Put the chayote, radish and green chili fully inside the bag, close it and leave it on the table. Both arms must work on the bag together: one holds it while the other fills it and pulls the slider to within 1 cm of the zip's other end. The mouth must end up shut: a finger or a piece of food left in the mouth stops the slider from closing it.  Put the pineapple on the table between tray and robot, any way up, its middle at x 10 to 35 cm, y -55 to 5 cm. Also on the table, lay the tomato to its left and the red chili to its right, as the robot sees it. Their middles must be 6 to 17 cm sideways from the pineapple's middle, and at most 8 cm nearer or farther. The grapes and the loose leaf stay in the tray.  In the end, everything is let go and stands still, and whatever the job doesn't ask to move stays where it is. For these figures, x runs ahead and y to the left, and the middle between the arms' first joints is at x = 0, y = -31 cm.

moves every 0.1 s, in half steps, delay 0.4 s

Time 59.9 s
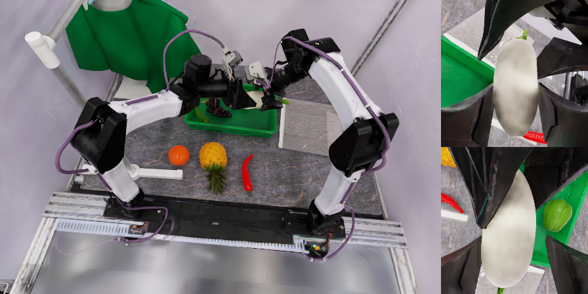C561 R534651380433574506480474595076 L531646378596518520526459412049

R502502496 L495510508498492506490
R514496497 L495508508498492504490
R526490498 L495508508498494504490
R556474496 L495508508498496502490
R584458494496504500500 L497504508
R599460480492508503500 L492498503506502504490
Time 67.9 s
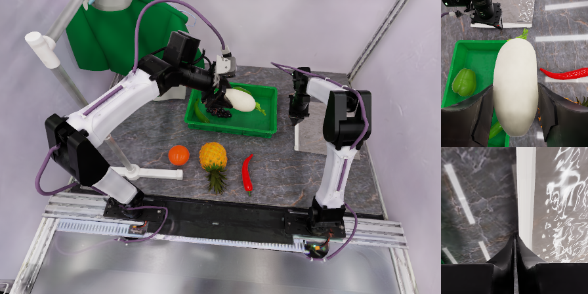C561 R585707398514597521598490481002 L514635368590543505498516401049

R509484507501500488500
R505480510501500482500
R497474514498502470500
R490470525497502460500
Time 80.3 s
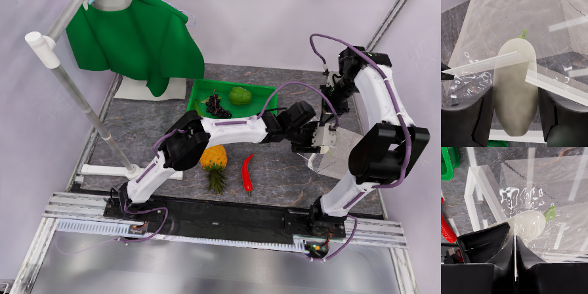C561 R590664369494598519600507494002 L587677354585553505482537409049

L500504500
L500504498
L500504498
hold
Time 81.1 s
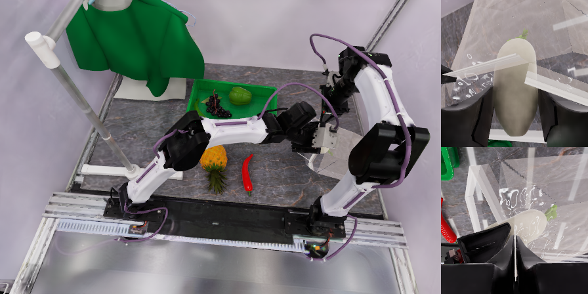C561 R590664369494598519600507493002 L587677354585553506481540410049

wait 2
L498502498498500500522
L498502498498500500522
L498502498498500500521
R497498508 L498502496
R497498510 L498502496
R497498510 L498502496
R497498510 L498502496
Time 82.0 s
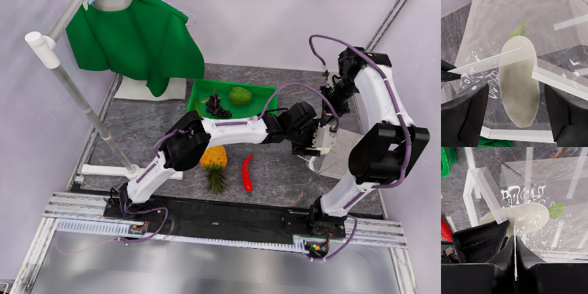C561 R591664367495598517600506494001 L587677354585553507482541411068

R497498510 L498502496
R497498510 L498502496
R499498510 L500502496
R499498508 L500502496
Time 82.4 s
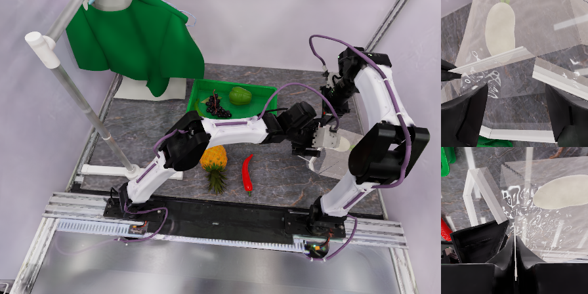C561 R591664367495598517600506494001 L587677354585553507482541411069

R497498508 L486492497
R497498508 L474482498
R497498508 L450462498
R498498506 L431436493
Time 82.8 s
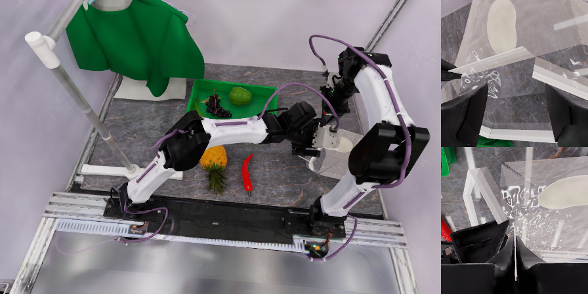C561 R591664367495598517600506494001 L587677354585553507482541411069

R500498504 L415430496504506506500
L410434505511508511500
R503500492 L396462534518510525469
R505500486494496496500 L379490563525510538469
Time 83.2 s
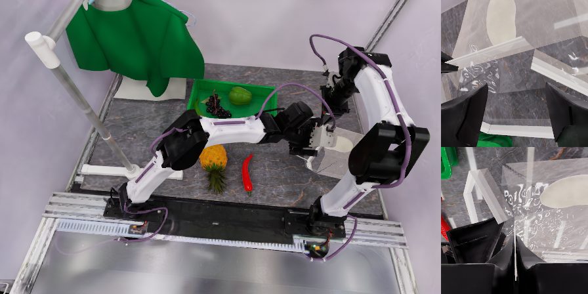C561 R590664368495598518599507492001 L584677355584553507482540410069

R505500484492496497500 L351506596526508552478
R505500484492496497500 L332508611527506560500
R505500484492498497500 L322500612527508562500
R505500486494498496500 L322482612527512560500
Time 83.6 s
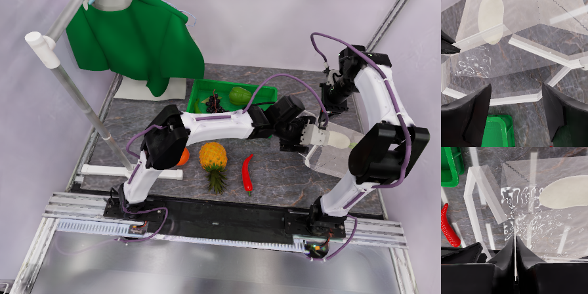C561 R590664371493597522599509492001 L573670353582558504476541412050

R505500488 L320484606525518558500
R504500494 L313492599519522561500
R504500496 L308510591513526561500
L308524583505530562500
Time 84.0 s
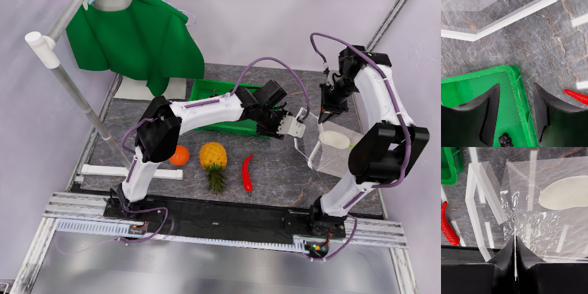C561 R590664370493598520599509492001 L552676368563577507463538415039

L309542575497536562500
L309558569491540563500
L318566558487540561500
L327562549484540559500
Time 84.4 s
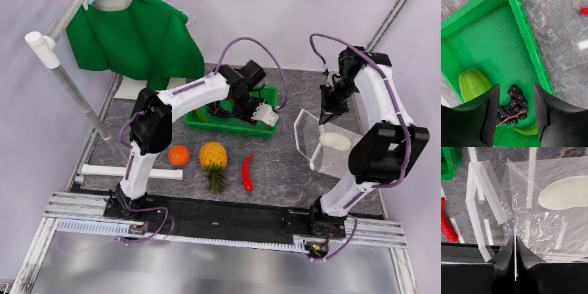C561 R590664369493598518599508493002 L528677383544590508449532420039

L361548541486538551500
L388536535489534543500
L419528522491528535500
L441524515492522529500
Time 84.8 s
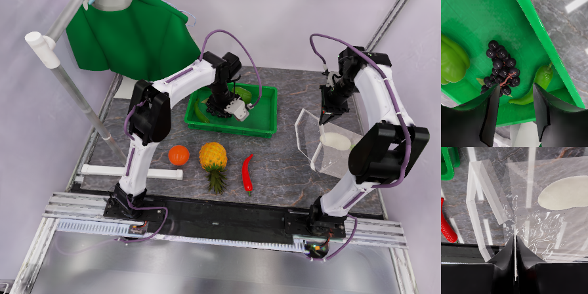C561 R590664368494598518599508493002 L503685395522598500433515427039

L456512507494516523500
L462504503493510519500
L462496499495508516500
L464494499495506514500
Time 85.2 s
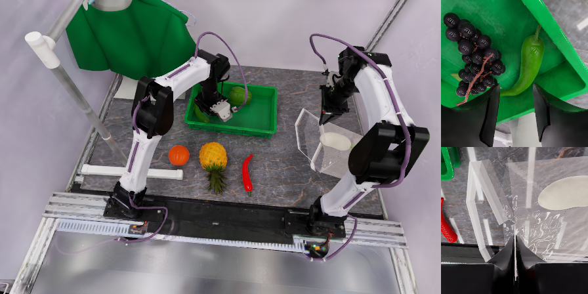C561 R590664368494598518599508493002 L491692401507600494424502435039

L464496499495506514500
L464496497495504512500
L466496499495504512500
L474500496495502508500
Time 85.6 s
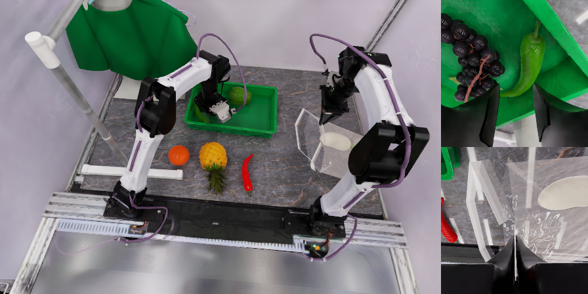C561 R590664368494598518599508493002 L491693402504600494422499438039

L486500495496502506500
L496502494
L502502496
L504502498
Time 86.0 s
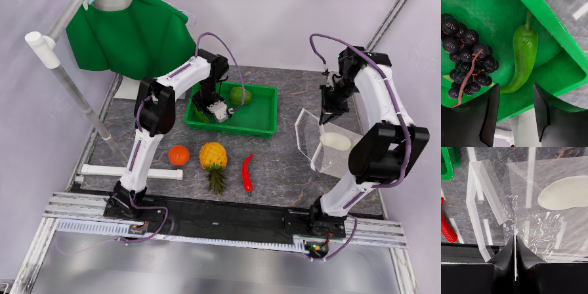C561 R590664368494598518599508493002 L487693402500600493421495439039

L504502500
L504502500
L504502500
L504502500
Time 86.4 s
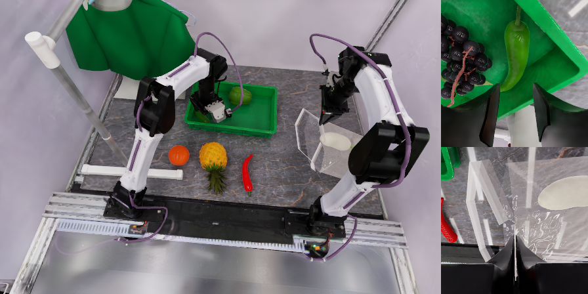C561 R590664369494598519599508493002 L486693402497600491420493440039

L504502500
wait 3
L502512498
L500522496
L497538492
L497544490
L500538496
L504528504508498495500
L507520508508498493500
L505520508508498493500
L504516506508498495500
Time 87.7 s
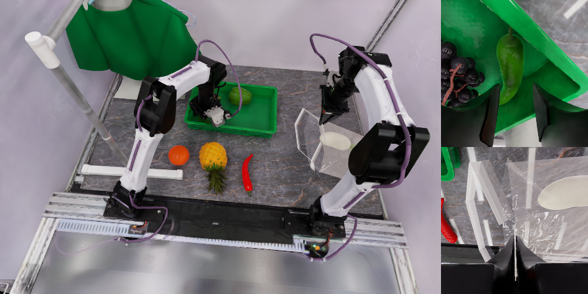C561 R590664369494598519599508493002 L484700399495599488421489440039

L504516504506498496500
L504506504506498496500
L504498506506498496500
L502496502
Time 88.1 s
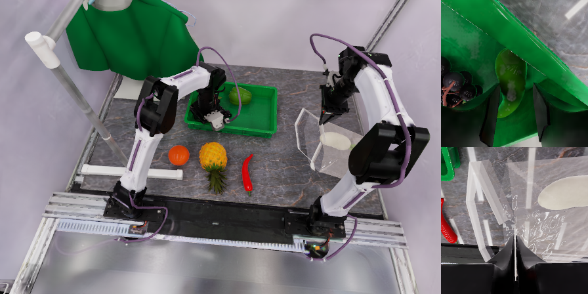C561 R590664369494598519599508493002 L484705399496599489420490440039

L502494500
L500494498
L502492498
L500490498
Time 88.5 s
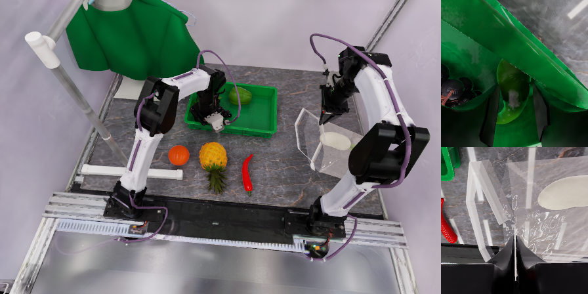C561 R590664369494598519599508493002 L485707400497600491420492440039

L500490498
L500492498
L500492498
L500492498
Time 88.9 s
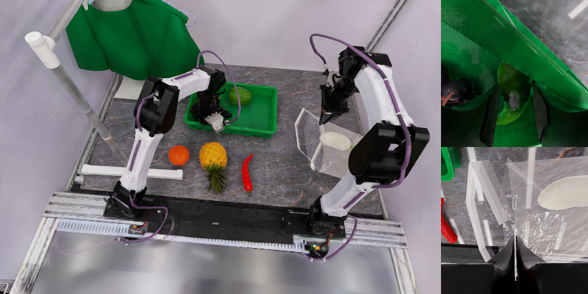C561 R590664369494598519599508493002 L485708400497600491420492440039

L500492498
L500492498
L500492498
L500492498
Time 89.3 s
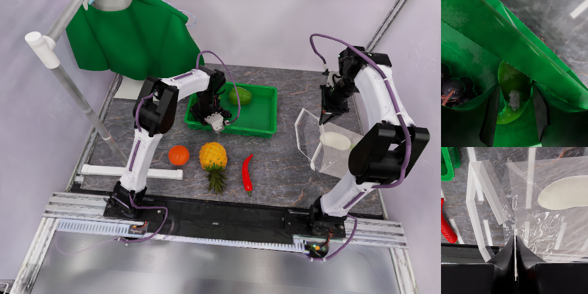C561 R590664369494598519599508493002 L485708400498600492420493440039

L500494498
L502496500
hold
hold
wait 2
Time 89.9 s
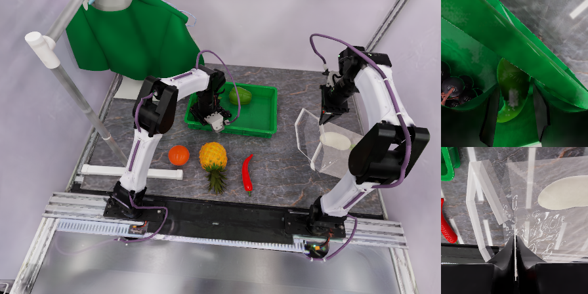C561 R590664369494598519599508493002 L485707400498600492421493440039

hold
L502500504500500500492
L502500504500500500492
L502500504500500500494
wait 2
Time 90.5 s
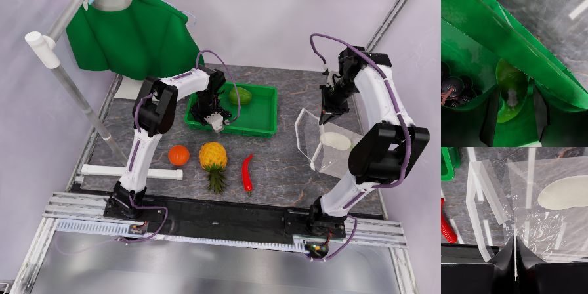C561 R590664369494598519599508493002 L485707399498600491421493439038

L500504500
L500504500
L500504498
L498504498498500500495
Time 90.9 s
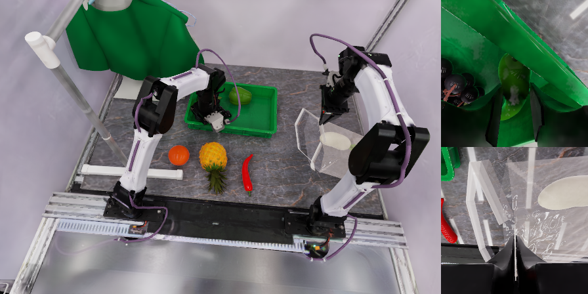C561 R590664369494598519599508493002 L485706400498600492421494439031

L498504498498500500495
L498502498498500500495
hold
L500502498500502500472
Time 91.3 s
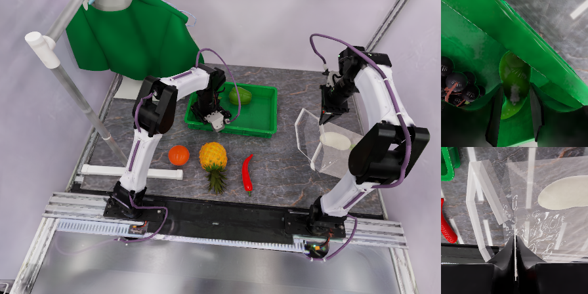C561 R590664369494598519599508493002 L485706400498600492421494439030

L500502498500502500473
L500502498500502500474
L500502500500500502475
L500502500500500500475
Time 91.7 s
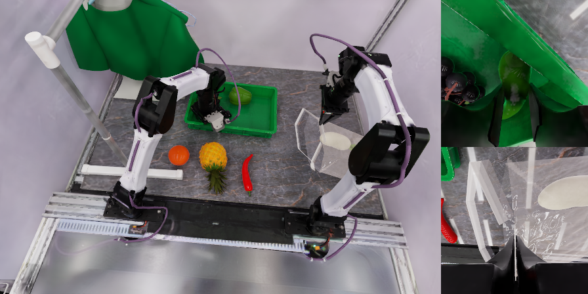C561 R590664369494598519599508493002 L485705400498600492421494439027

L510496499
L518488501
L530454496503506492490
L537428491507510485490
L542404477506514475490
L548370470510518467490
L572362450509520455490
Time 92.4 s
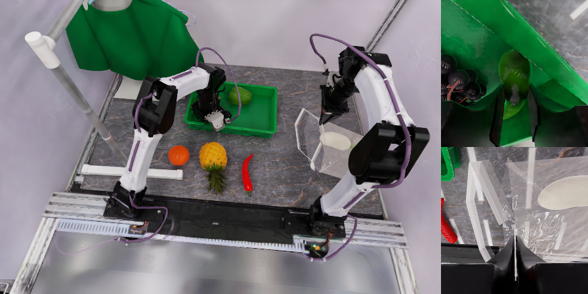C561 R590664369494598519599508493002 L486704401499600492421495440026

L593376429504520448490
L617412401494520444490
L630446386483518441490
L640460385481518439490
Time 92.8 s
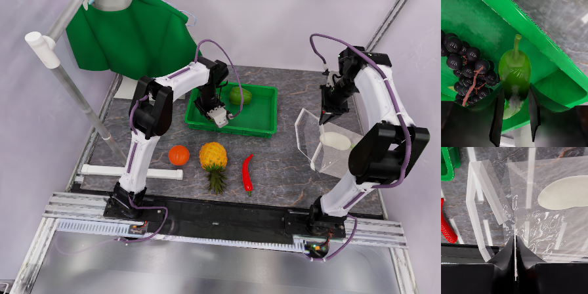C561 R590664369494598519599508493002 L491693398509600495418504443026

L644456391481514435490
L648442394483516433490
L650430396483518429490
L653422398483524429490
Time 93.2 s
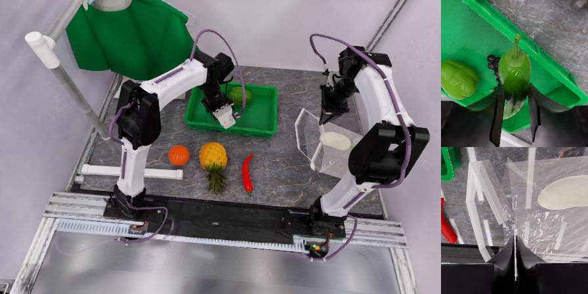C561 R590664369494598519599508493002 L506679384531595490416522451026

L652420396481528429490
L651416398479532429490
L645416397479534431490
L631420408479534435490
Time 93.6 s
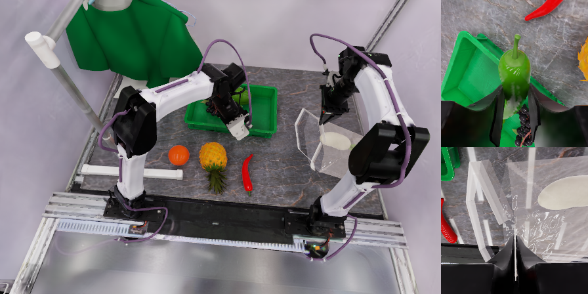C561 R590664369494598519599508493002 L525675367552582477419539456026

L620430419481534439490
L604450448482530447490
L596466475484528453490
L576478498487522463490
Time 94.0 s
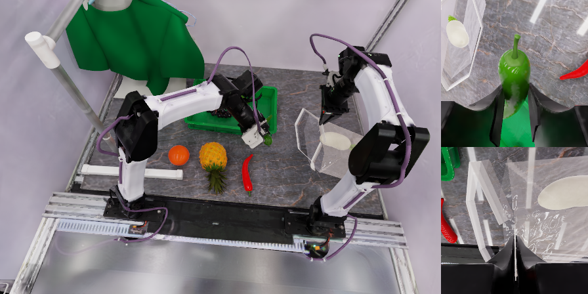C561 R590664369494598519599508493002 L545665351568562462427558463026

L563476507491518467490
L539472505496514472490
L526470502498510478490
L518476503499506484490
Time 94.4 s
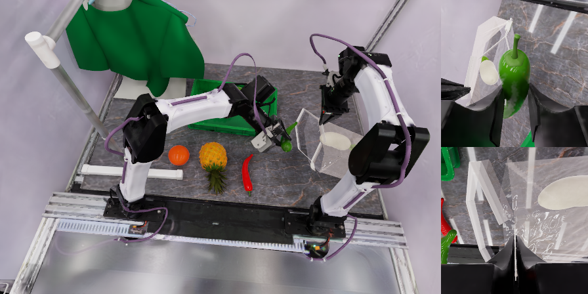C561 R590664369494598519599508493002 L559660343573543448436569467026

L516480505499504486490
L517484507499504488490
L515486507499504490490
L513490507499502492490
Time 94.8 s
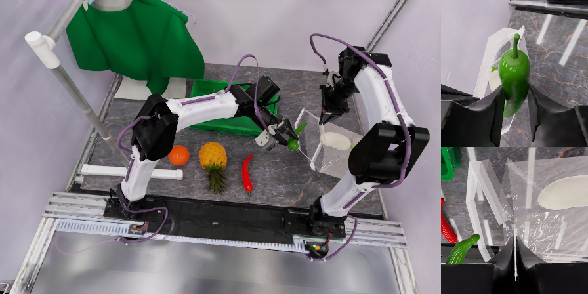C561 R590664369494598519599508493002 L563659343573536443439573468026

L506496506
L502500504
L500502504
L498506502
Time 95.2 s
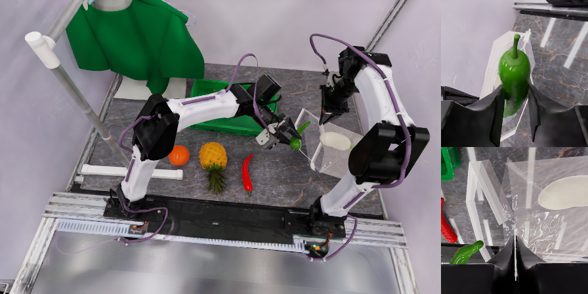C561 R590664369494598519599508493002 L565657343574533441442575469026

L498508500
L498508500
L498508500
L498508500
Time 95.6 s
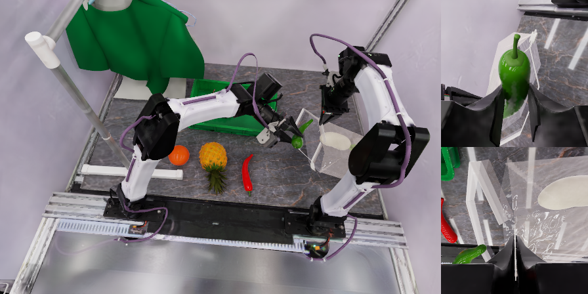C561 R590664369494598519599508493002 L566656343574531441444577469026

L498508500
L498506500
L498506500
L498506500
L498506500
L498506500
L498506500
L498506500
L498506498
L498504498
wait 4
L505504508500494502490
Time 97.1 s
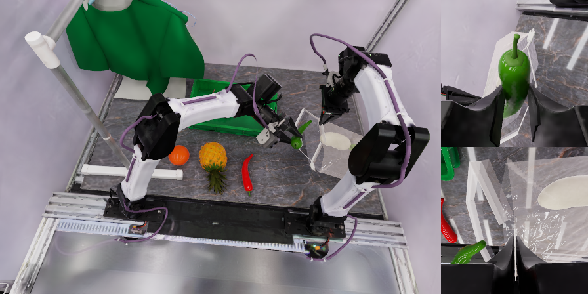C561 R590664369494598519599508493002 L565657343574532441443576469026

L509510515500490504490
L516520523500486504490
L524524526500486502490
L532530526502488502490
L538532521502492500490
L542530521504494500490
L548518520506496496490
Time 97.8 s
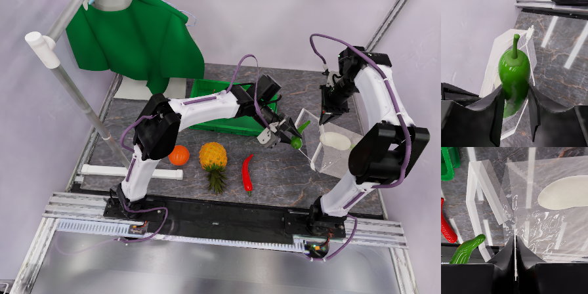C561 R590664369494598519599508493002 L566659344575532443442574466026

L554506524507496491490
L558500526507498489490
L558502526507498489490
L560506523507498491490
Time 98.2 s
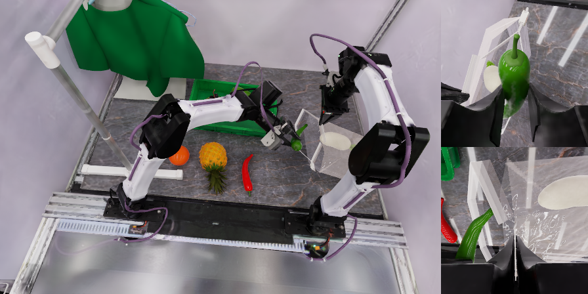C561 R590664369494598519599508493002 L569668347576535444440571462026

L558508520507498491490
L558508520507498491490
L558508518507500491490
L558512518506500494490
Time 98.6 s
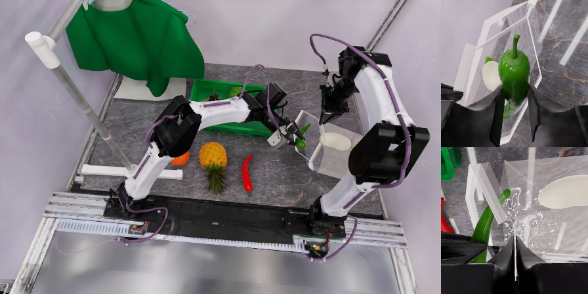C561 R590664369494598519599508493002 L575673351576534445441571462026

L549514512504500496490
L539518505
R496500500 L524514494
R494500500 L515506493
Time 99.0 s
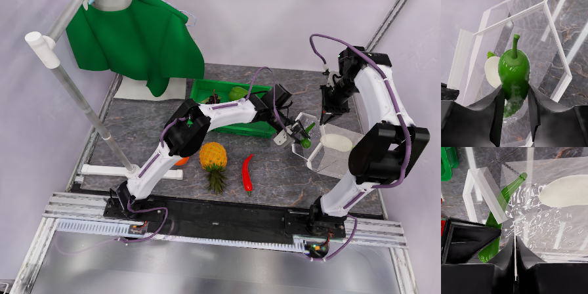C561 R590664368495598519600506493001 L581677355578533446443573463026

R494498500 L509504491
R494498500 L509504491
R496500500 L509502491
R494498500 L509504491
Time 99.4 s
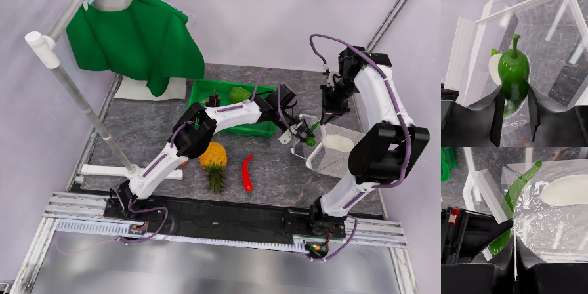C561 R591664369496598519600505493001 L586679358578532446444575464026

R494498500 L509504491
R494500500 L508504493
R496498500 L504502496
hold
hold
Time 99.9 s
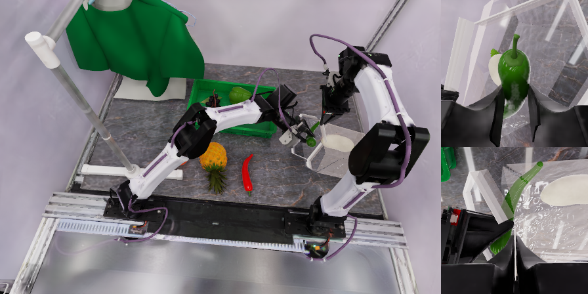C561 R591664369496598519600506493001 L586679357578532446444575464026

L496500504
L498498504
L498498504
L498498504
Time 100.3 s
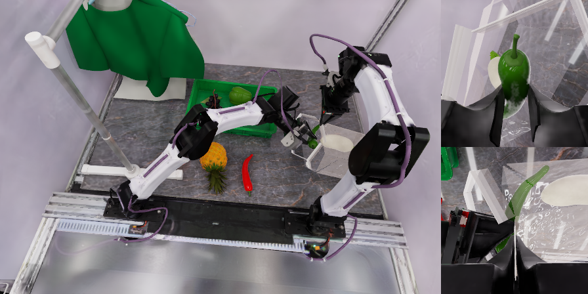C561 R590664368494598518600507493002 L588679356578533446444574464026

hold
hold
L500498500502500500517
L500498500502500500517
L500498500502500500517
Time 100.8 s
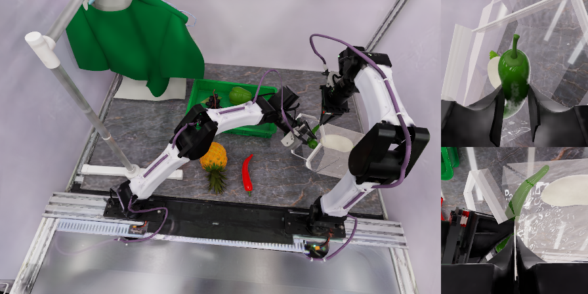C561 R590664368494598518600507493002 L587679356578533446443574464026

R504500504
R504500504 L498504500
R504500504 L498504500
R504500504 L498504500
R504500504 L498504498
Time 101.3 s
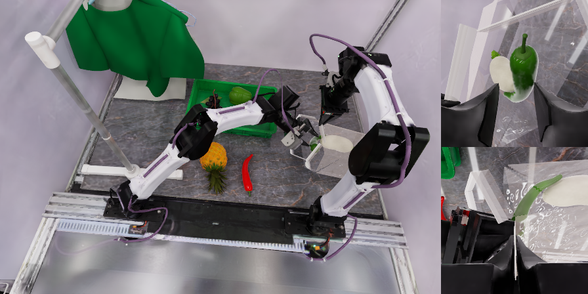C561 R590664368493598518599508493002 L588679356578533447444574464041

R504500504 L498504498
R504500504
R504500504
R504500504 L486494503
